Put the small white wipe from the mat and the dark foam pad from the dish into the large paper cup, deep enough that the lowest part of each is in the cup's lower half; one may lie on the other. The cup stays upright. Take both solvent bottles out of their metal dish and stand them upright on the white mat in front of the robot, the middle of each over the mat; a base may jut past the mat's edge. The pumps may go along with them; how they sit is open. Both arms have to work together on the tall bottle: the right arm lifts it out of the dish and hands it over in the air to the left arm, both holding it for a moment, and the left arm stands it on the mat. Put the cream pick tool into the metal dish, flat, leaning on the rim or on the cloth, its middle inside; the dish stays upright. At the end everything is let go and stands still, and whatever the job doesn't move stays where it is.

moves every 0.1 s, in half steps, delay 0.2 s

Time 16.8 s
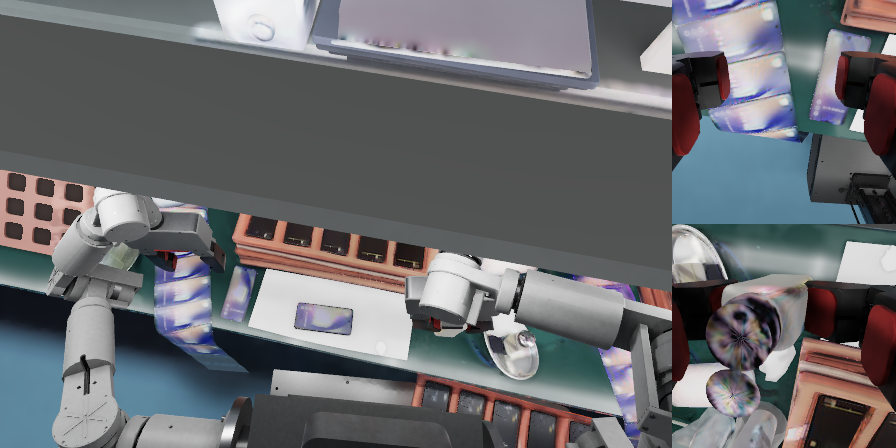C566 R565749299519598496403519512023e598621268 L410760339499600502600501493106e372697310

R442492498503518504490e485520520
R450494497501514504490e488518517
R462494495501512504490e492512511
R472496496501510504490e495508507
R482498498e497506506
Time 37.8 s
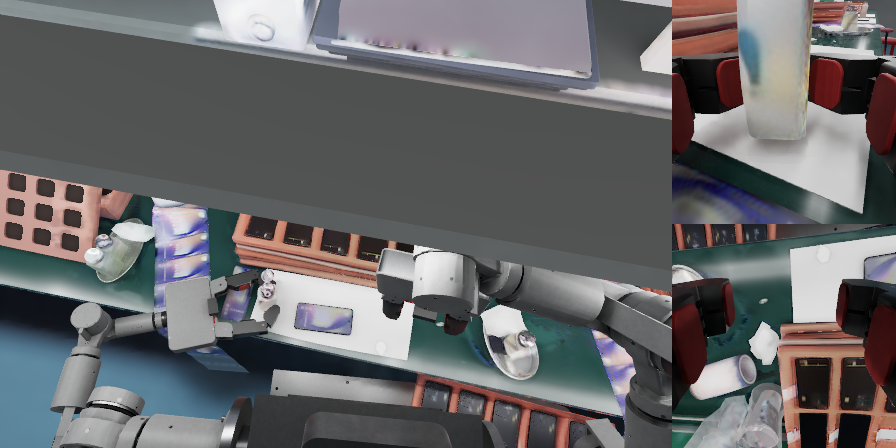C566 R548723298513599496405514529106e594631279 L462783322596514523522504403015e363745233

L494502501500498500496
L496500501
L496502501
L496502501
L496500501
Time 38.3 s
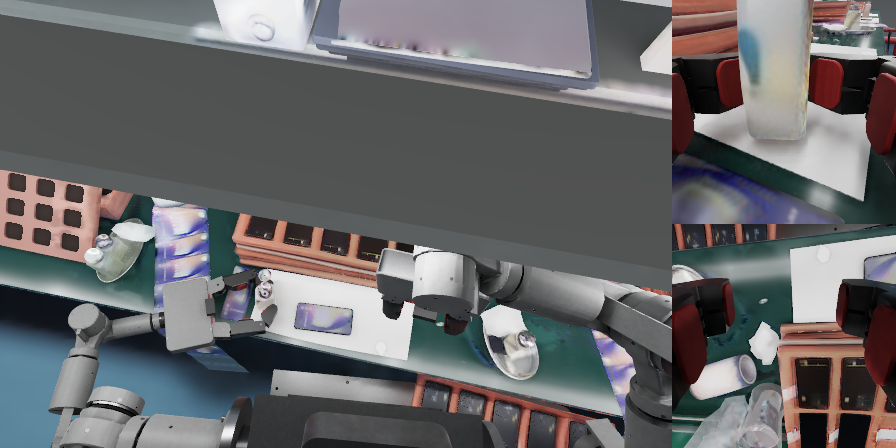C566 R548723298513599496405514529106e594631279 L461783322596514523523504403015e363745233

L496500501
L496500499
L494496499
L490492501
L492496501
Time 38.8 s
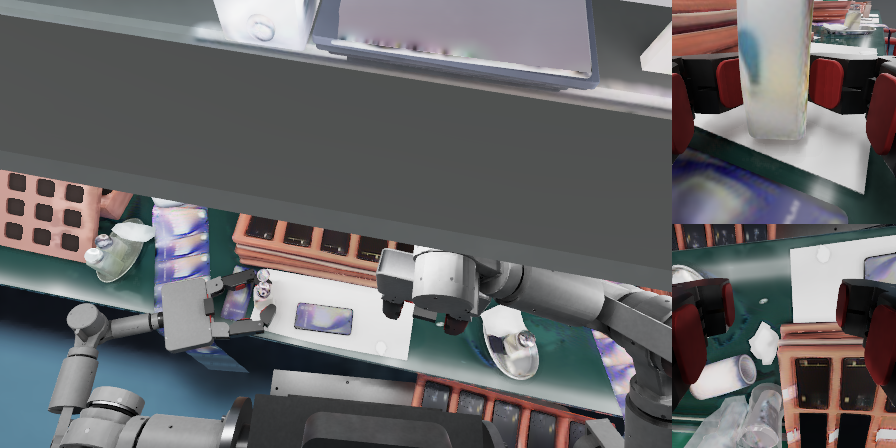C566 R548723298513599496405514529106e594631279 L459783323596514524523504403015e362744234

hold
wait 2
L500500500
L500504500
L500506500
L500504500
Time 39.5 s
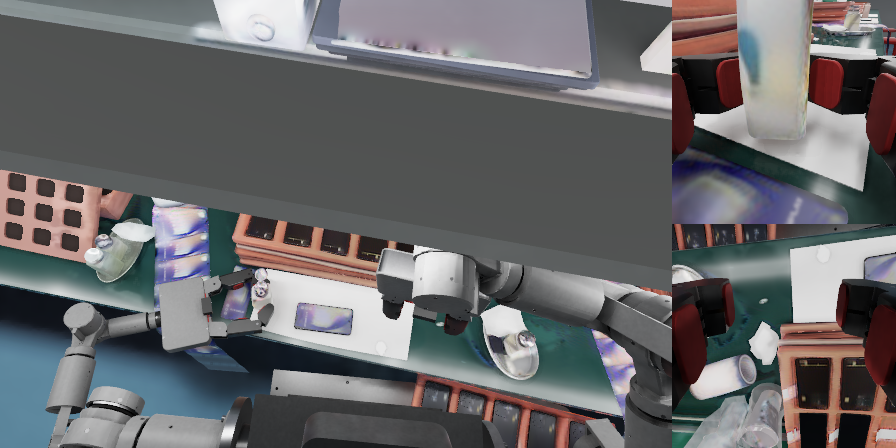C566 R548723298513599496405514529106e594631279 L458783323596514524523504403015e362744234

L500504500
L500506500
L500506500
L500504500
L500504500
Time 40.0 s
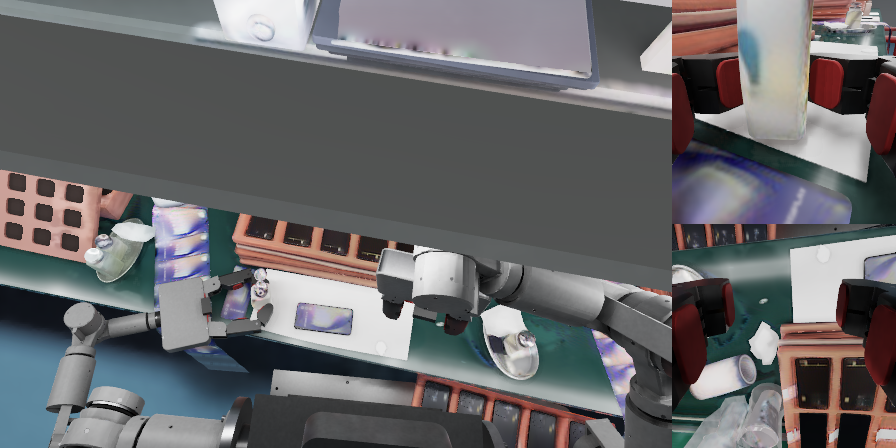C566 R548723298513599496405514529106e594631279 L458784323596514524523505403015e362744234

L500506500
L500506500
L500504500
L500504498
L500506500
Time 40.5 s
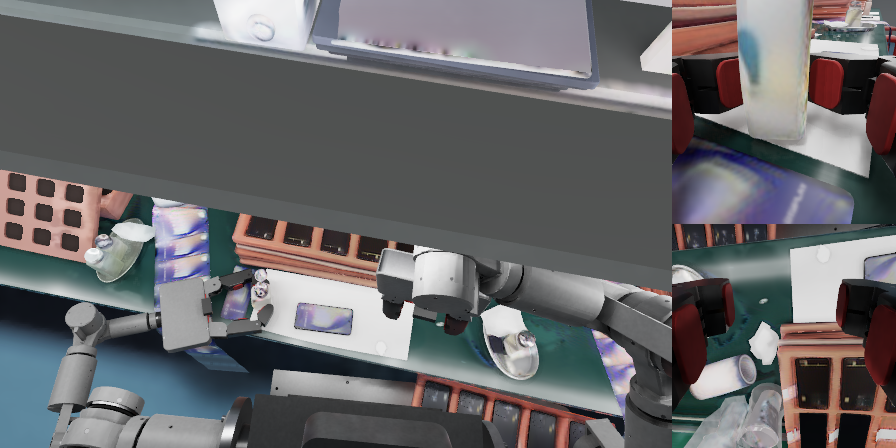C566 R548723298513599496405514529106e594631279 L458785323596514524523505403015e362744235

L502506500
L502504500
L500504500
L498506500
L500506500
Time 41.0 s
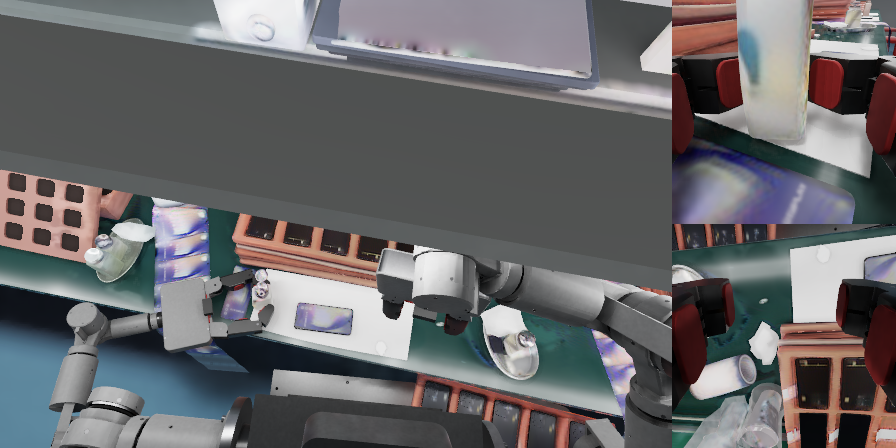C566 R548723298513599496405514529106e594631279 L458786323596514524523505403015e363745235

L500506500
L500500500
L500500500
hold
hold
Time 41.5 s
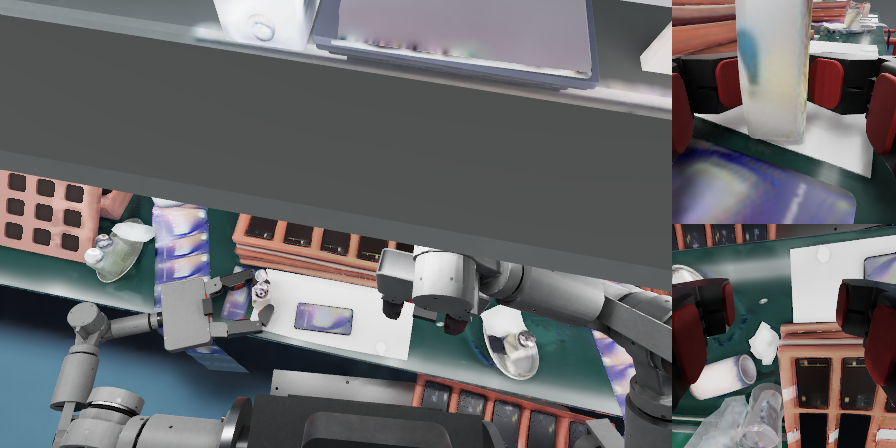C566 R548723298513599496405514529106e594631279 L458786323596513523523505403014e363745236

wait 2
L500502500500500500540
L500502500500500500540
L500500500500500500540
L500498500500500500540
L500500500500500500540
L500500500500500500524
L500500500500500500511
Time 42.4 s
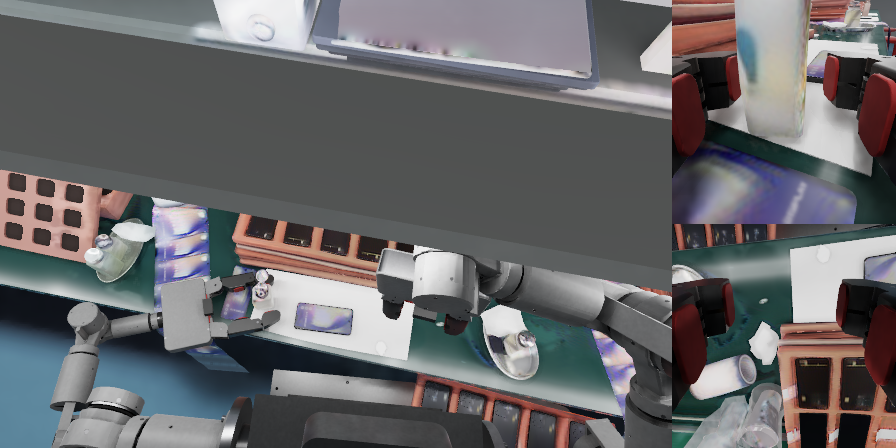C566 R548723298513599496405514529106e594631279 L458786323596513523523505403095e363745236

hold
hold
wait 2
L488496496
L478494495
L474492495
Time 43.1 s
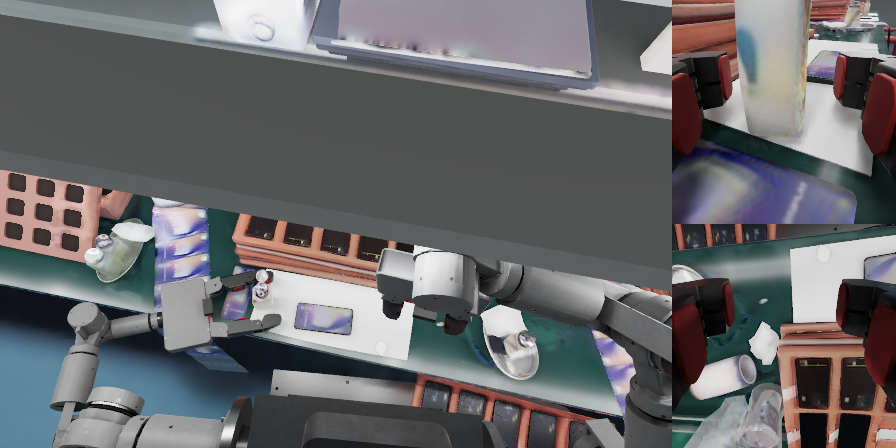C566 R548723298513599496405514529106e594631279 L458786323596514523523505403106e362745236

L473492492
L475492493
L475492493
L482494496
L484494496
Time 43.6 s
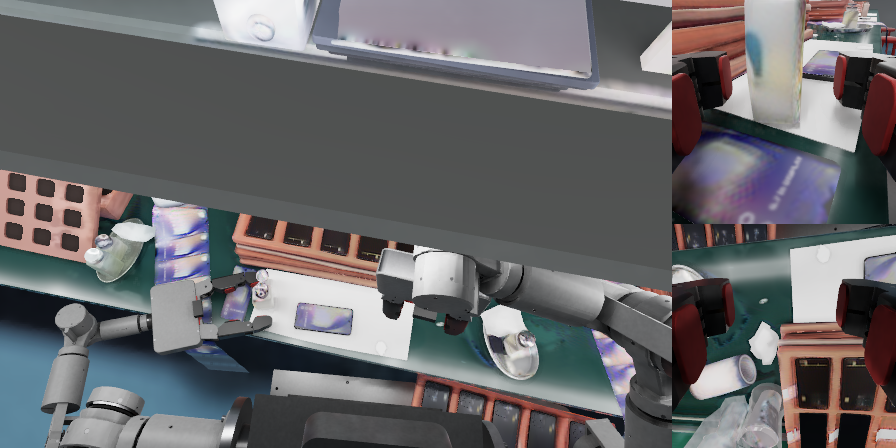C566 R548723298513599496405514529106e594631279 L451784321596514523523505403106e360743235

L478490495
L474488495
L477486493
L477486493
L477488493
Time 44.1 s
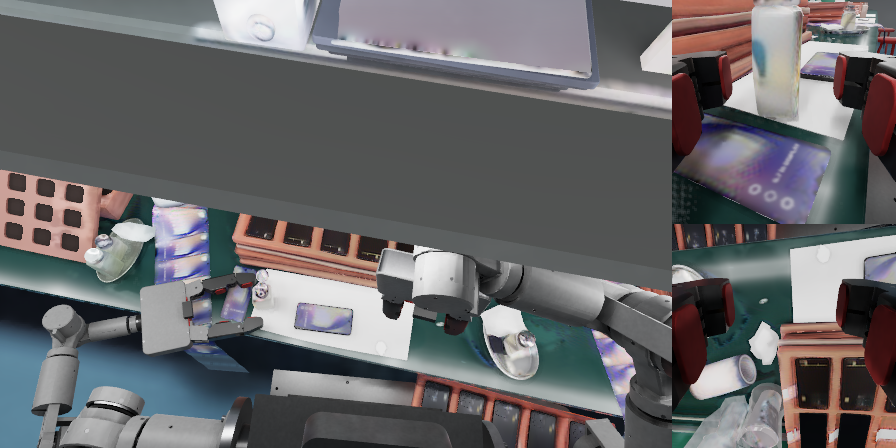C566 R548723298513599496405514529106e594631279 L445782320596514523523505403106e358741235

L477488493
L480490495
L461460491
L440430484
L445410487
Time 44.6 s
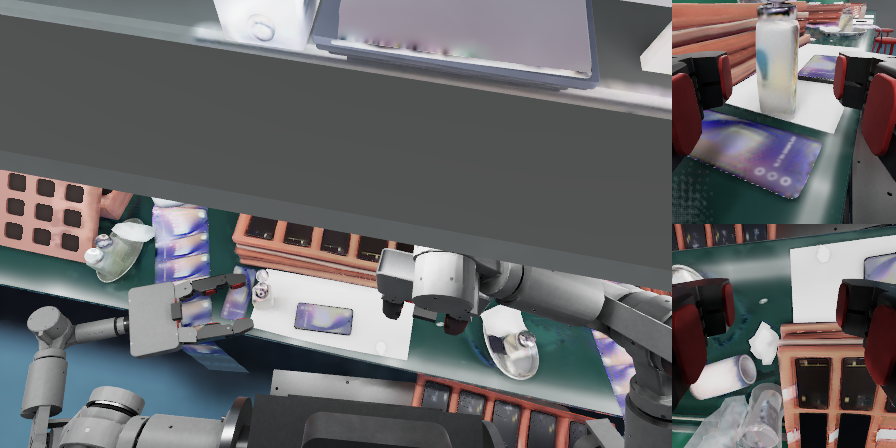C566 R548723298513599496405514529106e594631279 L438777318596514524523505403106e355737233

L463400489
L481438493
L494484497
hold
hold
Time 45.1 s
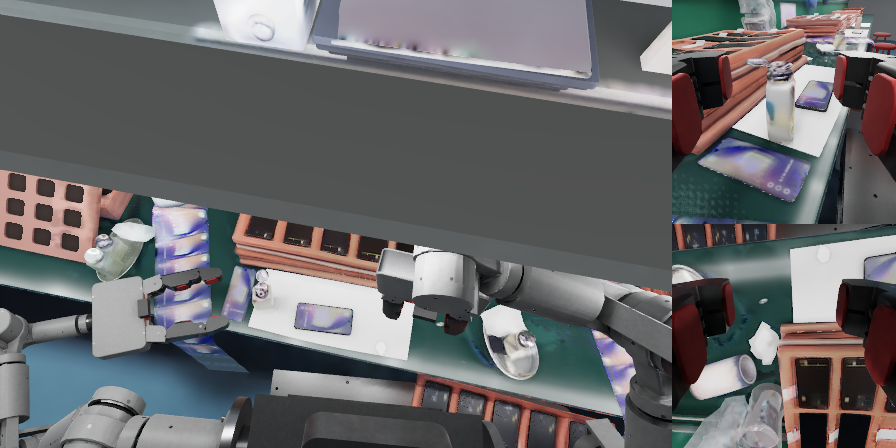C566 R548723298513599496405514529106e595631279 L429758316596513524523506403106e349730230

hold
R501498504e508498501
R512500516501496504500e530496504
R524502531505490511500e564492506
R537504541506486515500e592490504
R551510543506484517500e613494499
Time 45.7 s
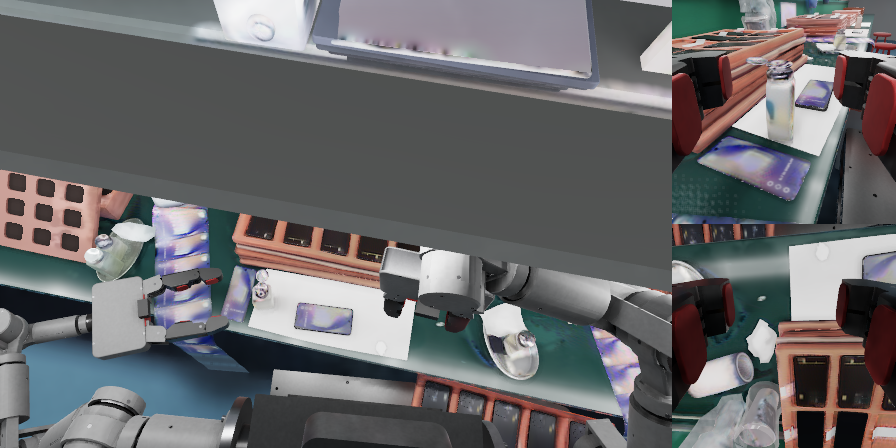C566 R551723301510599499404510526106e602631279 L429758316596513524523505403106e349730230

R558518536506482519500e626500492
R565528525506480519500e638508482
R567538509503478521500e641518470
R564546492503478521500e640528460
R555548479501480520500e632534451
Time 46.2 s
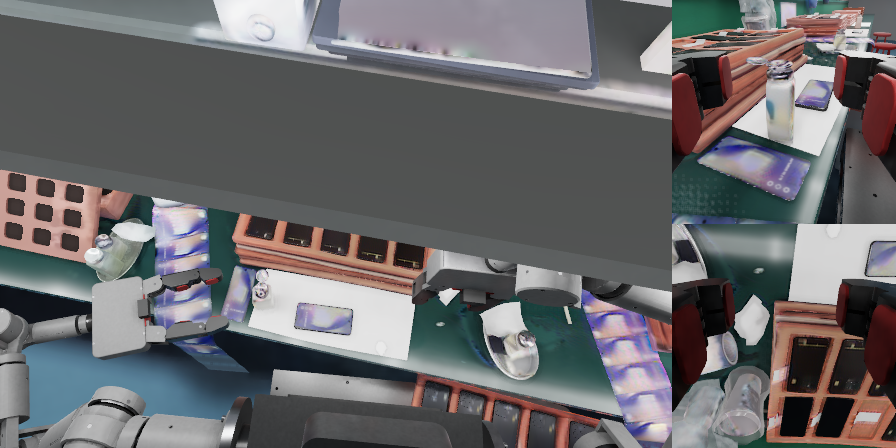C566 R566729309494600504401493507106e633632275 L429758316596513524523505403106e349730230

R543552463501482520500e614538446
R530548458501484520500e598540442
R520542456500486516500e577538450
R511530465500492512500e554530461
R503518476501494508500e532518474
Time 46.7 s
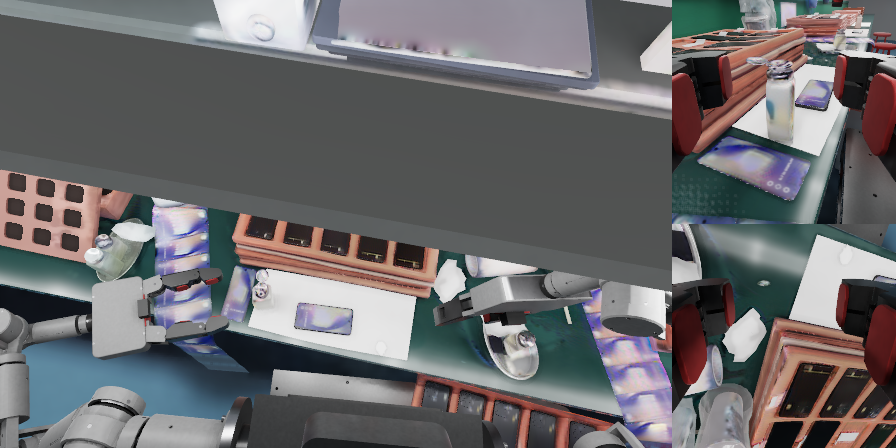C566 R578742300477597502403477490106e660640264 L429758316596513524523505403106e349730230

R499506490e513508490
hold
hold
hold
hold
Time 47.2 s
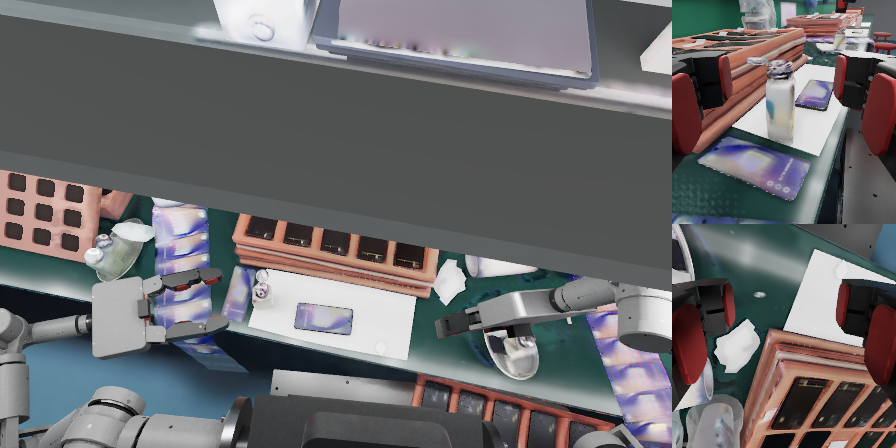C566 R578745297473596502404474488106e667644259 L429758316596513524523505403106e349730230

R502500500498502502500e502502498
R508502497496504503500e511508491
R515506494493508507500e520514483
R520510488489512511500e530520470
R524510487486516514500e536526460
R526510483483520520500e543534447
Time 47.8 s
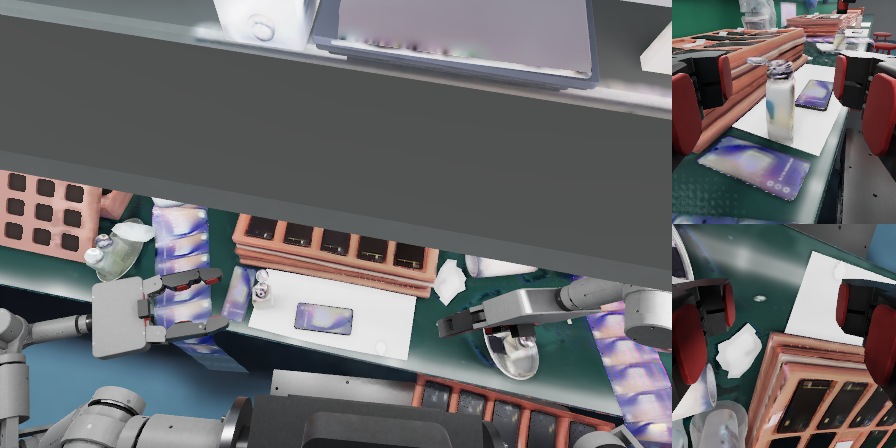C566 R581746295469595499405469494106e670647255 L429758316596513524523505403106e349730230

R525510481482522526500e547542438
R521510479482526530500e548550428
R517508478481530536500e545558417
R513504481480532542500e540564408
R510502485482534546500e533572402
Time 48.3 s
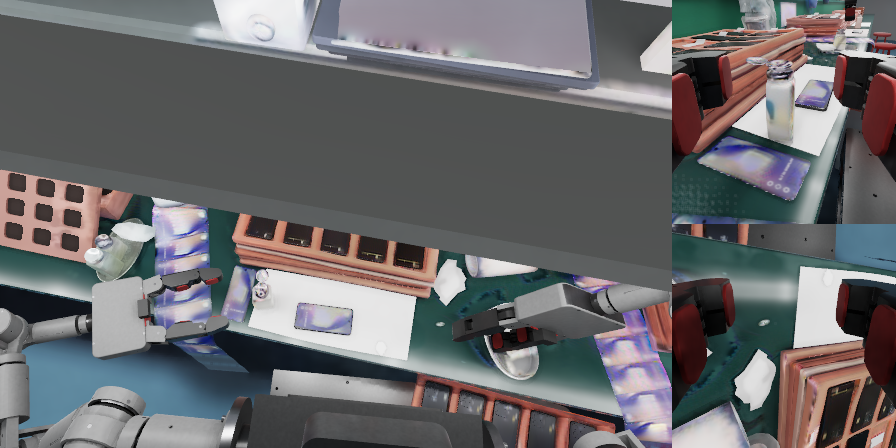C566 R587749290446584493417448520106e681658238 L429758316596513524523505403106e349730230

R508502489486538549500e524578394
R504498497487542551500e511582386
R503498504489544555500e499586387
R507500509490548557500e483592383
R515510508489554555500e468592377
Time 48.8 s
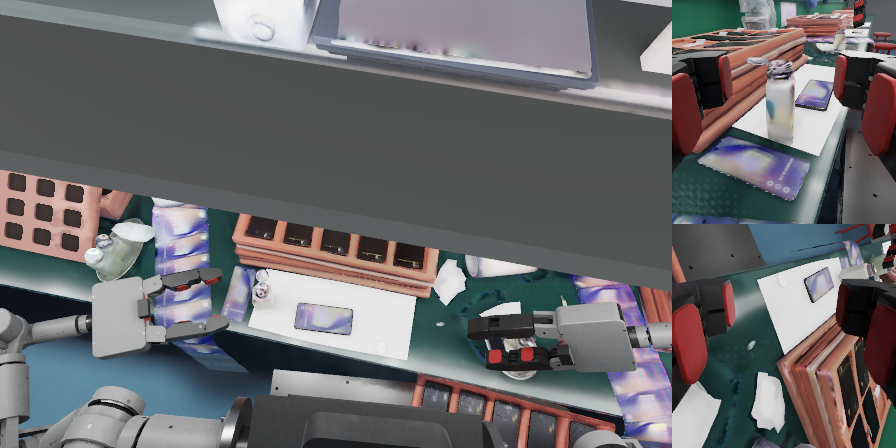C566 R588749288414550509461423551106e685678210 L429758316596513524523505403106e349730230

R511516510490556557500e450598376
R512518516495558556500e435594384
R513534510491558551500e423584395
R507542505489558549500e410578403
R498552498488556545500e400570414
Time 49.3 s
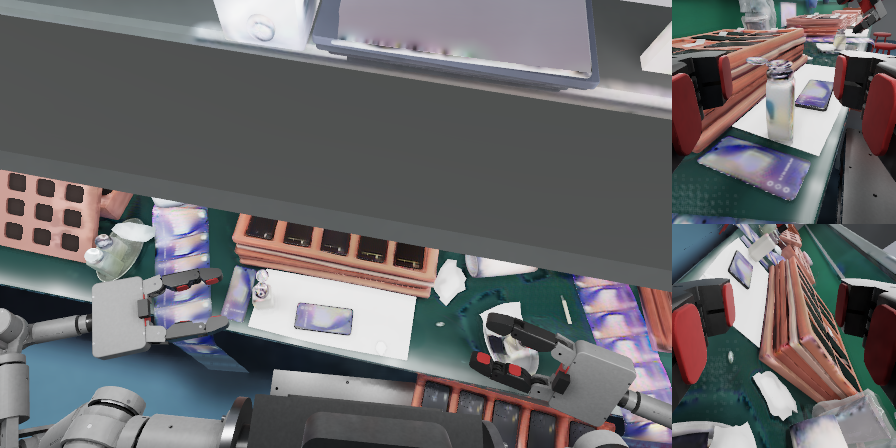C566 R591754290414508551528425560106e672701182 L429758316596513524523505403106e349730230

R485558494486554543500e389566423
R471562490485550540500e386556434
R452564482483548538500e382548446
R436560481481544536500e383538454
R420554481479536534500e384530464
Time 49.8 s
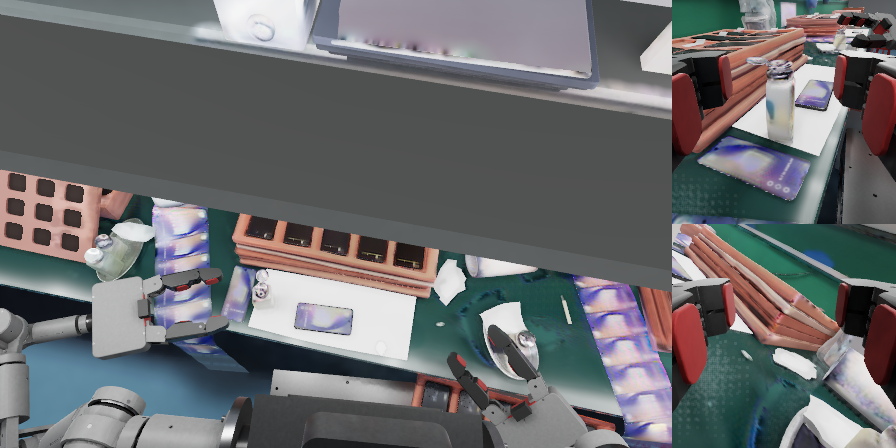C566 R585769287449490585578452541106e645717163 L429758316596513524523505403106e349730230

R406546481480530532500e386522475
R397534484480526530500e393516482
R393522488480522526500e403510489
R392512490483518522500e412506494
R394502492485514522500e419504499
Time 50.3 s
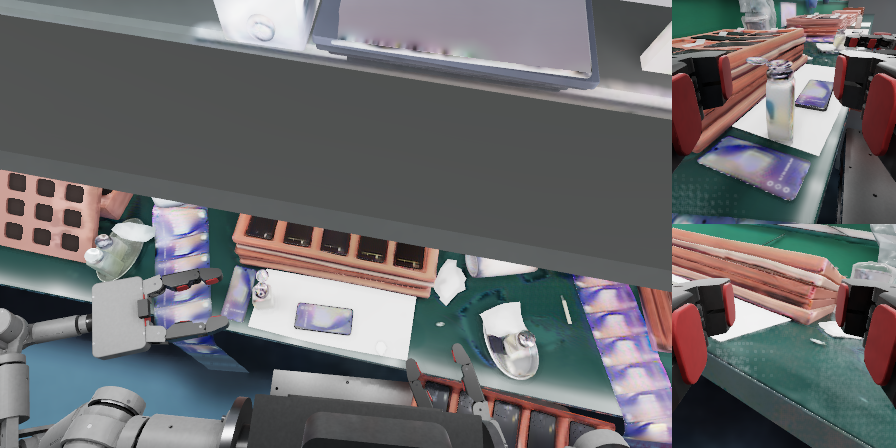C566 R560780283476497597596482524106e617723156 L429758316596513524523505403106e349730230

R404494495487508519500e431500501
R418490497490506515500e443498503
R434490499492506511500e453500504
R450492499495504509500e465500503
R472494500497502506500e482498502
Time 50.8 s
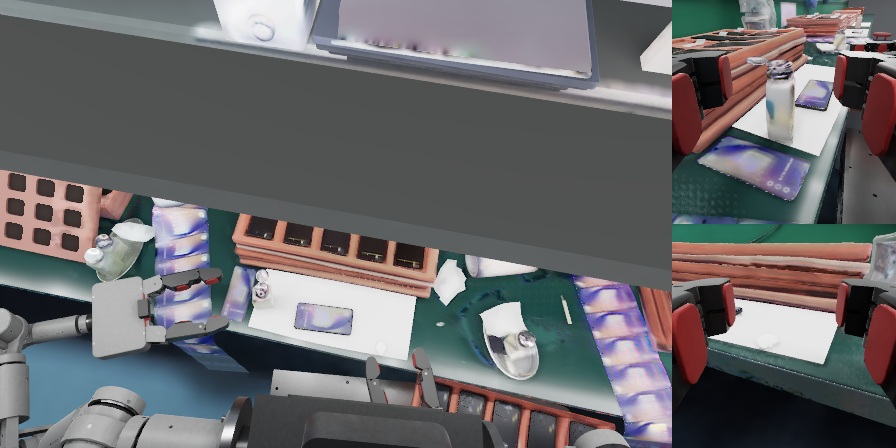C566 R536778282484504599599499516106e601723155 L429758316596513524523505403106e349730230

R490498501e494498501
hold
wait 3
R498508500500498500460
R500516502500498500460
R501518504500500500460
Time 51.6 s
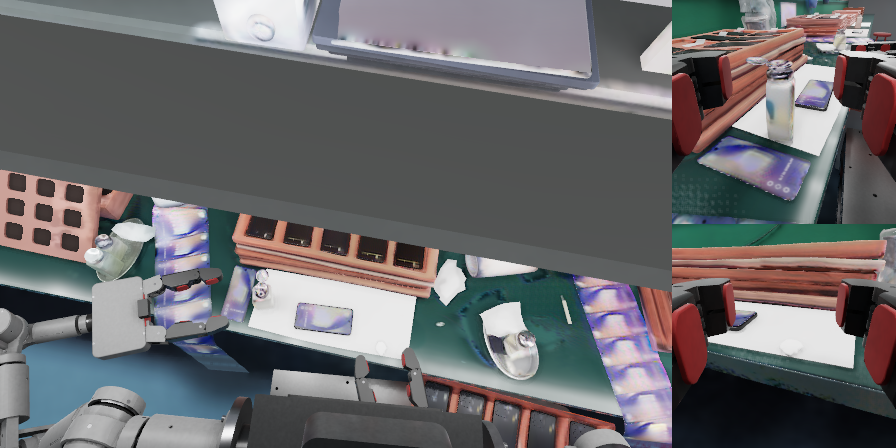C566 R533777282484505599599502515055e597724156 L429758316596513524523505403106e349730230

R500512502500500500460
R500510502500500500476
R502510502500500500488
R500512502
R500510502
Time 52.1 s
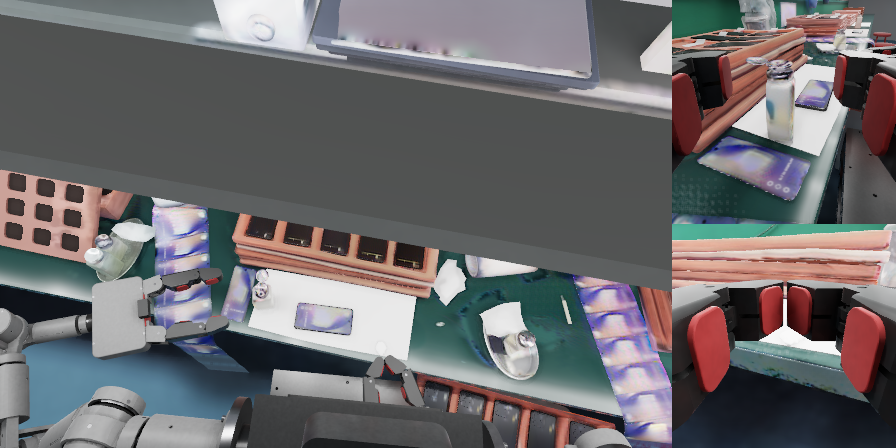C566 R533781283484505599599501516002e597726158 L429758316596513524523505403106e349730230

R500506502
R500506502
R500506502
R502508502
R502506502
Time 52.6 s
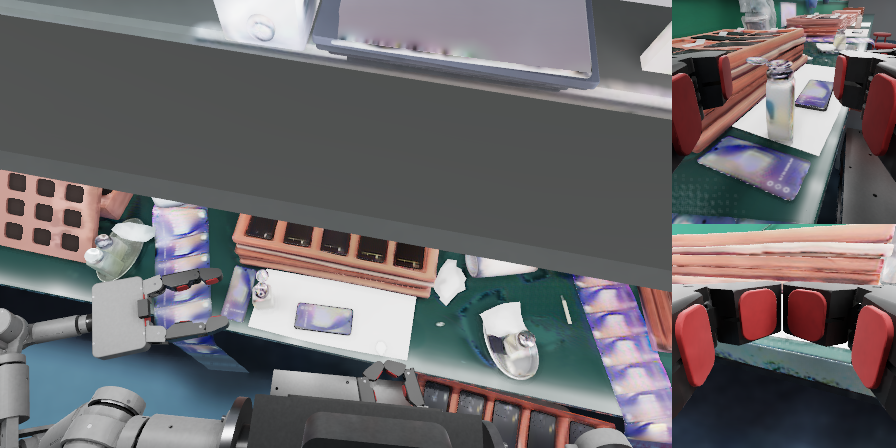C566 R533784283483505598599501516002e596728159 L429758316596513524523505403106e349730230

R500506500
R500504500
R500504500
R500504502
R500504502
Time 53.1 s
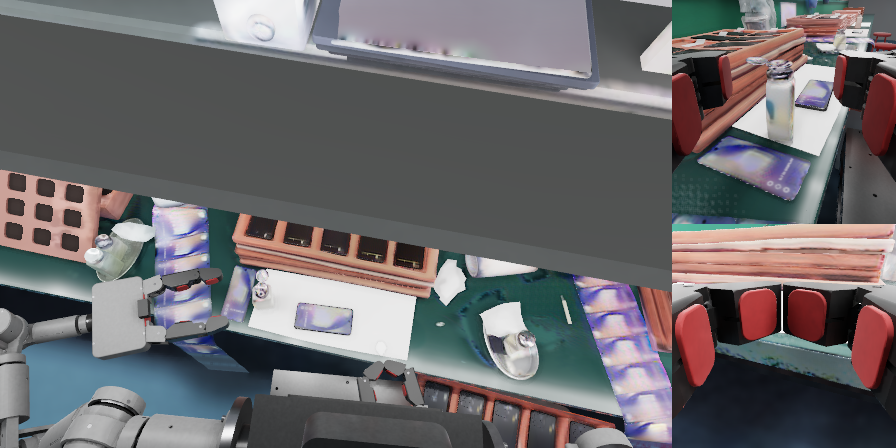C566 R533785283484505598599501516002e596729160 L429758316596513524523505403106e349730230

R500504500
R500506500
R500506502
hold
R500502500
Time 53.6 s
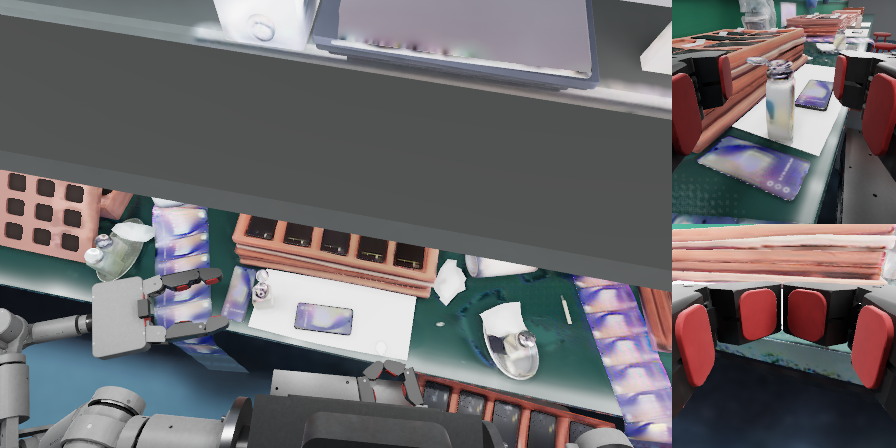C566 R533786284483505598599501516002e596730160 L429758316596513524523505403106e349730230

R500504500
R502504500
R500504502
hold
hold
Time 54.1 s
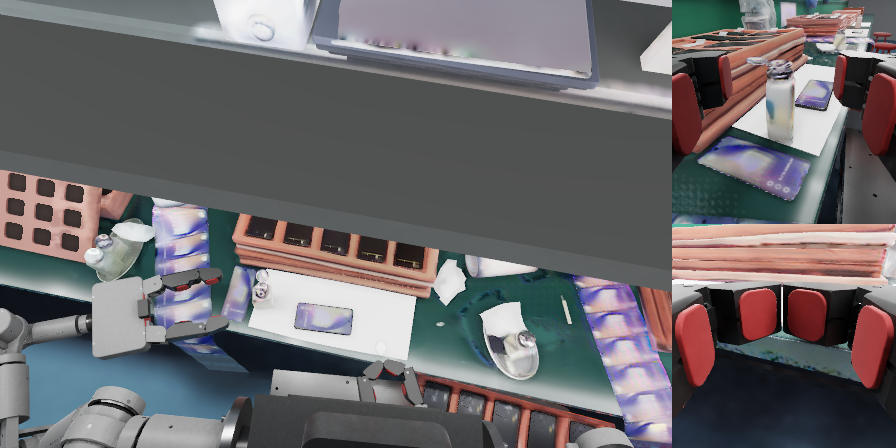C566 R533787284484505598599501516002e596730161 L429758316596513524523505403106e349730230

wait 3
R502502500
R502504500
R500504500
R500504500
R500504502
R500504502
